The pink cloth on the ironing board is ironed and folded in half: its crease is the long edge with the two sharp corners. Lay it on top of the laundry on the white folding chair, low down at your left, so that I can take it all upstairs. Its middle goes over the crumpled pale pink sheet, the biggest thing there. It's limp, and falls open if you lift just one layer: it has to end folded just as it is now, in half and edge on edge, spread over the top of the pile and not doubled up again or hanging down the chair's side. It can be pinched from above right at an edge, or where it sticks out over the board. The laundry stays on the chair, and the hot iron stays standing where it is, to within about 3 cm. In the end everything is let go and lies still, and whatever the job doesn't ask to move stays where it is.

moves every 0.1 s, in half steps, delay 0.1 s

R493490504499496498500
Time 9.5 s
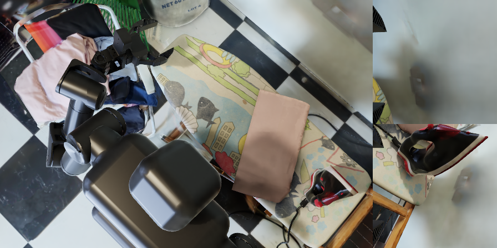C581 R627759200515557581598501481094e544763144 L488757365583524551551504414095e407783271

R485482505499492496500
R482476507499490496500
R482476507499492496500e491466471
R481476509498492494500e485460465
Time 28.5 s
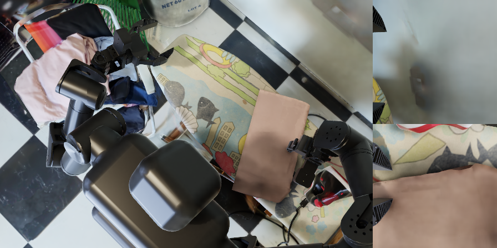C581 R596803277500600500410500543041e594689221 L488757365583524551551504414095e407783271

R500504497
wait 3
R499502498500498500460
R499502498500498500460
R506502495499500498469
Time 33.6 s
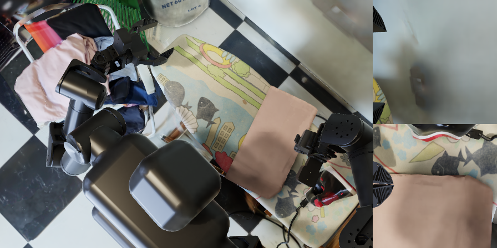C581 R591782278500600500409500542003e589678218 L488757365583524551551504414095e407783271

R514528504498504501533
R513528502498504501514
R510528502
R510530502
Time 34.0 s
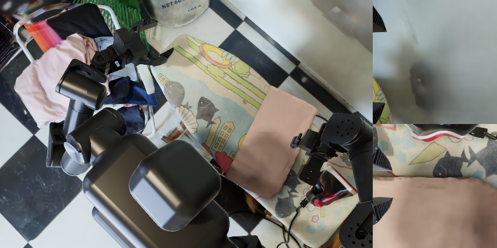C581 R594787279500600500410500544039e590680219 L488757365583524551551504414095e407783271

R508530503501502502500
R508528503
R504518502
R501516502
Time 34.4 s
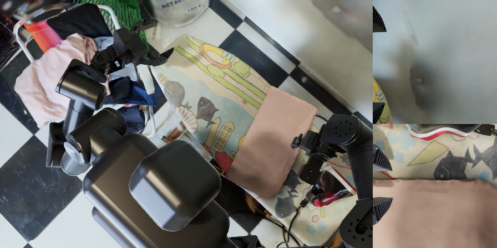C581 R596792279499600500411500545039e591683220 L488757365583524551551504414095e407783271

R501518502
R500520500500502500500
R500518503
R500518500
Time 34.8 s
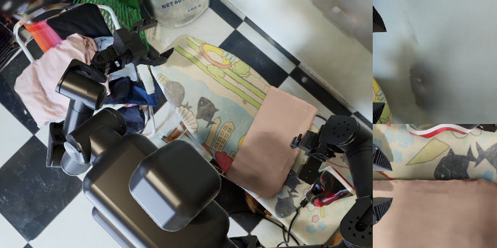C581 R596795280499600500411499546039e592685221 L488757365583524551551504414095e407783271

R502516499
R500514500
R500510500
R500510500
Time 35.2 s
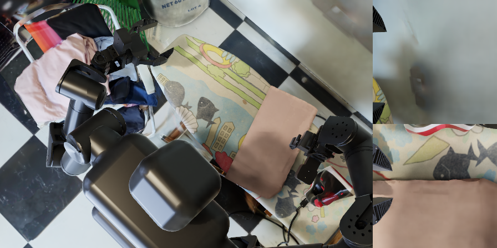C581 R596798279500600500411500546039e593687221 L488757365583524551551504414095e407783271

R498510501
R498512501
R498510501
R500510500
